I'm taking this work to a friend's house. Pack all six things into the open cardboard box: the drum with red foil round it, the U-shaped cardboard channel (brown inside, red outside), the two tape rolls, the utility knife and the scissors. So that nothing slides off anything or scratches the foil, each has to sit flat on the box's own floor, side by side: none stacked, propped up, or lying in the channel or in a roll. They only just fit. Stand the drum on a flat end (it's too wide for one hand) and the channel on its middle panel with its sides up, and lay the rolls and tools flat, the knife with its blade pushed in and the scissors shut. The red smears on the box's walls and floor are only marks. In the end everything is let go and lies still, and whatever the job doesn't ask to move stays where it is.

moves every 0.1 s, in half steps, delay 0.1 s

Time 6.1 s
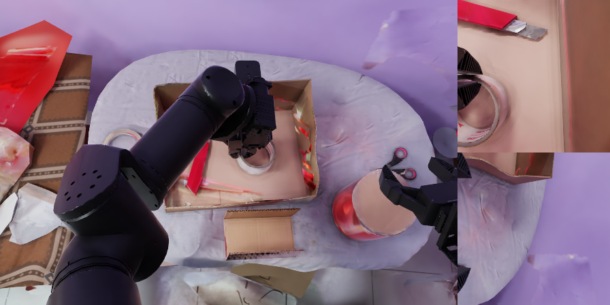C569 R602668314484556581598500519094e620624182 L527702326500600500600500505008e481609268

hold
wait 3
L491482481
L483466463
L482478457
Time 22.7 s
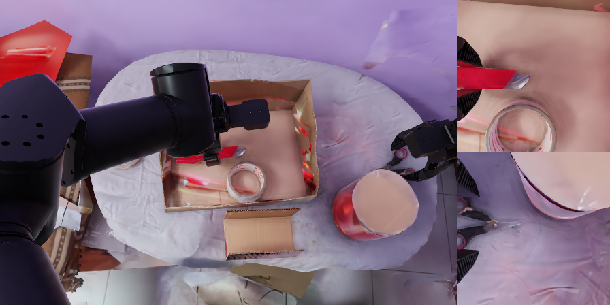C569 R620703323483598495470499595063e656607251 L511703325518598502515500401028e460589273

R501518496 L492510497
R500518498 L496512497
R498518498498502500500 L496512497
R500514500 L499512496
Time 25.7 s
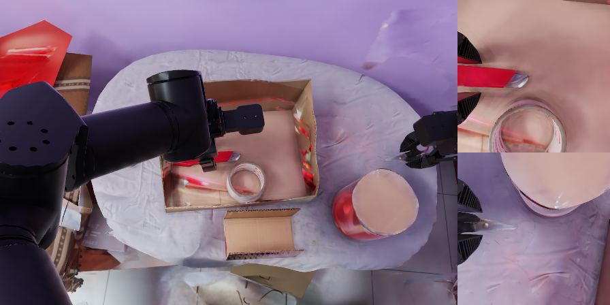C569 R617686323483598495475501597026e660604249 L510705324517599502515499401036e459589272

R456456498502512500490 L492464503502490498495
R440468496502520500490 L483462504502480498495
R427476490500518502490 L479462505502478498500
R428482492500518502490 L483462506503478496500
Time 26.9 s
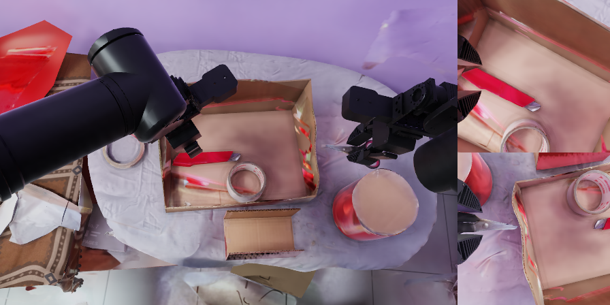C569 R578676319483598502516501599026e639615257 L497685325517598513558501419031e444584264

R432506497502516500490 L474480498501476496500
R428512494500516500490 L468482500501476496500
R430512492498516500490 L464484501502476498500
R432516497500518500490 L464490501502476498500
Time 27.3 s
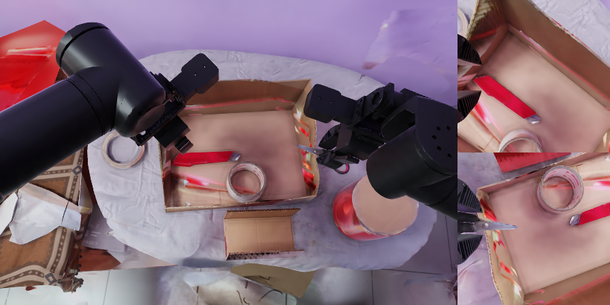C569 R563678318483598504528501596026e625618261 L491682325516597517571500430031e440585259

R434522497500518500490 L462496501500476498500
R436524493500518500490 L458498500500476498500
R455544492500512498490 L458498500502476498500
R467562491498508500490 L455500502502474498500
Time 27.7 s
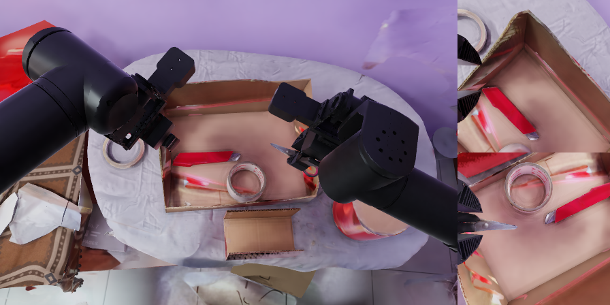C569 R550683318484598508539498592026e611621260 L483681326514597521582500443031e437585254

R475566490496506499490 L460502500502476498500
R485568492 L460502500502476500500
R497572495 L458502498502474500500
R505574495 L458500500502476498500
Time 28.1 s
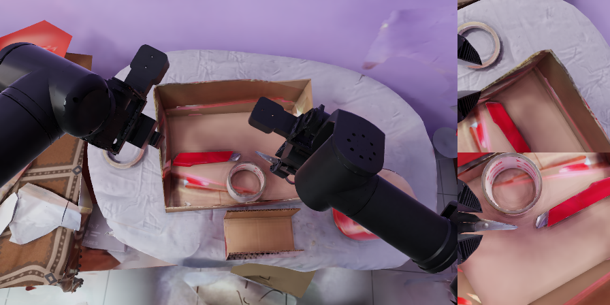C569 R547697318485598508540499591026e603625255 L475681326511596525591500459031e434586250

R503542494 L449508501502472498500
R503514494 L441516502502466498500e490516470
L446526499502462500500e494522471
L456530498502462500500
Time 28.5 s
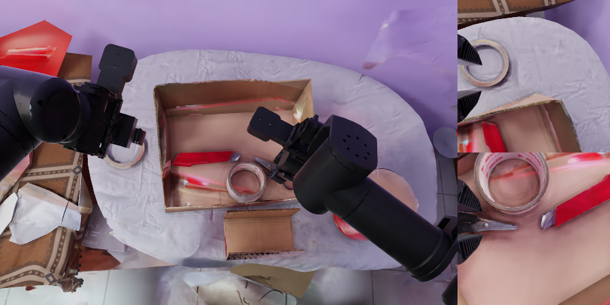C569 R547702317485599507541500591026e601626252 L465683327505595529598500482031e432588245

L460538495502464500500
L458540496504464501500
L462542495502468500500
L468538496502472500500
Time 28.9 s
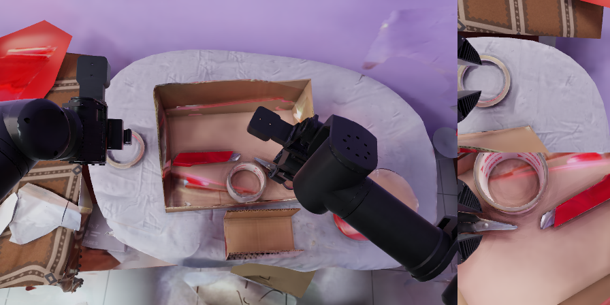C569 R547702317485599507541500591026e601626252 L457691327497595532600501507031e432591241

Re511496510 L478530497502478500500
Re511496512 L490518497500488498500
R505496509 L490514499500490498500
L488514502502488500500
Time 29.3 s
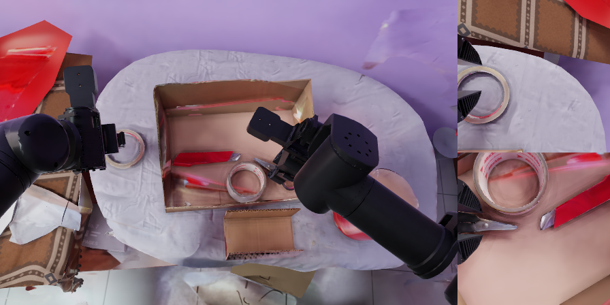C569 R547702317485599507541499591026e601625253 L453695327494594533598500519031e433594240

L490516499500490500500
L494512497500492500500
L492510499500490500500
L494512499500492500500
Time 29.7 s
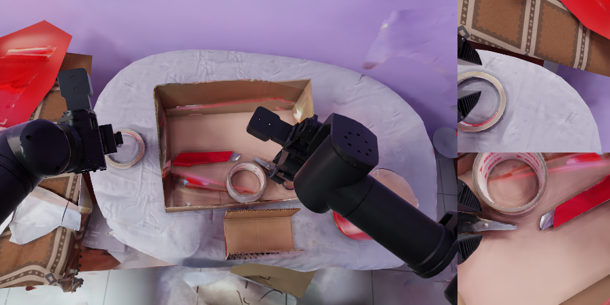C569 R547703317484599507541500591026e601625253 L451698326491594532597500526031e433595240

L492512501502492500500
L492510499500492500500
Re509496507 L496506497
Re509496507
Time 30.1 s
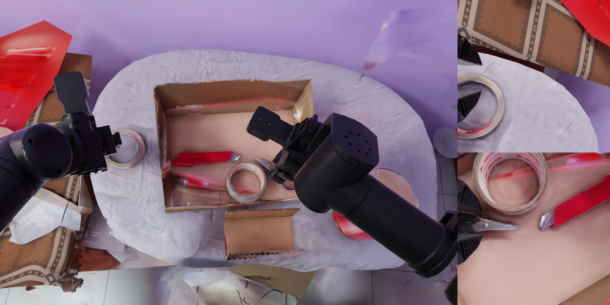C569 R547703317484599507541500591026e602625254 L450700326489594532595500530031e434596240

R502498502
hold
R499502496
hold
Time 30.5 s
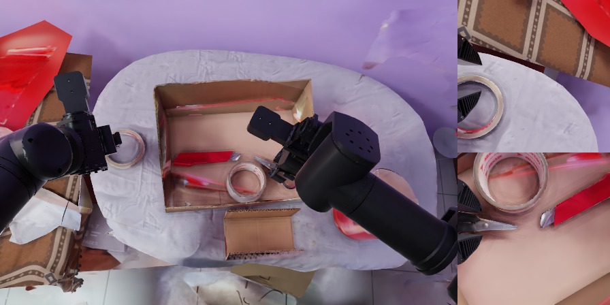C569 R547702317484599507541500591026e602625254 L450700326489594532595500531031e434597240

hold
hold
hold
hold
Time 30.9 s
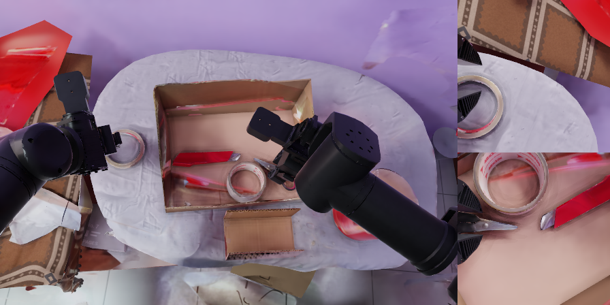C569 R547703317484599507541500591026e603625254 L450700326489594532595500531031e434597240

R505504491 L500512500
R510510483 L502522498
R508512483 L501518496
R503512490 L501516496
R500510498 L498516498
